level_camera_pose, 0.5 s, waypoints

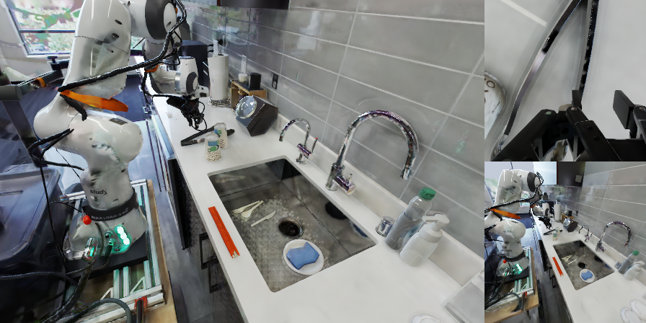R -226 561 1128, 1 99 14, -82 -8 57, 40. Camera 811, 3 57 82, 100 -5 0
R444640532501599514418492557040

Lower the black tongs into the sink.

R449652536507599508428500569040
